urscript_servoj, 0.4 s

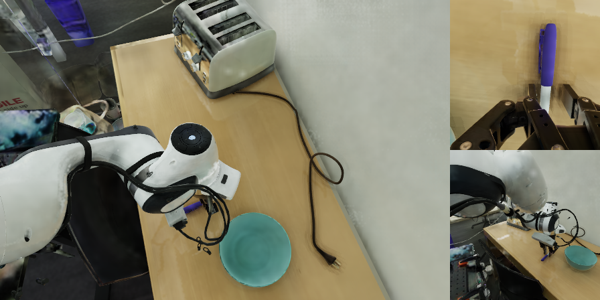R joints -42 61 44 -100 -61 135 12, 633 -9 14, 0 -1 -100, -35 94 -1, 35. Camera 667 -263 804, 3 45 -89, 100 -6 0
servoj([-0.7359, 1.0727, 0.7611, -1.7526, -1.0728, 2.3572, 0.2155])
rq_move(153)

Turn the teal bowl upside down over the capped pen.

servoj([-0.7413, 1.0657, 0.7700, -1.7569, -1.0651, 2.3486, 0.2145])
rq_move(154)
